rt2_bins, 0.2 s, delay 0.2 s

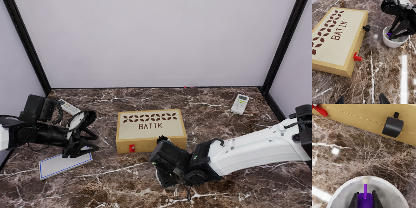R 225 -32 41, 56 24 -79, 39 -92 -1, 16. L 263 200 139, 26 -77 -58, -94 -33 1, 45. Camera -169 -1 663, 76 0 -65, 0 -100 -1

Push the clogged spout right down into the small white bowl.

0 126 127 128 123 137 127 227 128 128 128 128 128 128 133
